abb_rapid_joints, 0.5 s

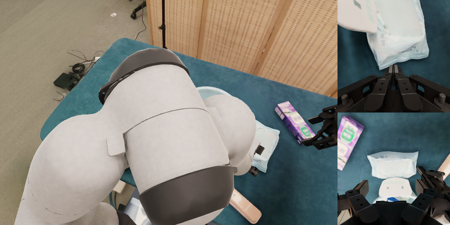R joints -39 0 29 -135 33 130 20, 494 -259 201, 6 41 -91, -99 14 0, 82. L joints -62 31 16 -145 3 203 -82, 391 -128 24, 40 -28 -88, -31 -94 16, 1. Camera 6 -4 823, 50 23 -83, 41 -91 0
T_ROB_R: MoveAbsJ [-38.7,0.2,29.1,-135.4,32.9,129.7,20.2], vmax, fine, tool0;
T_ROB_R: g_MoveTo 82.0;
T_ROB_L: MoveAbsJ [-62.2,31.2,16.3,-144.9,2.6,203.3,-82.0], vmax, fine, tool0;
T_ROB_L: g_MoveTo 1.2;

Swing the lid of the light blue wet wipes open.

T_ROB_R: MoveAbsJ [-30.4,16.4,29.5,-123.3,18.8,137.5,35.8], vmax, fine, tool0;
T_ROB_R: g_MoveTo 13.4;
T_ROB_L: MoveAbsJ [-64.5,20.0,18.5,-148.1,2.1,192.5,-80.4], vmax, fine, tool0;
T_ROB_L: g_MoveTo 0.0;
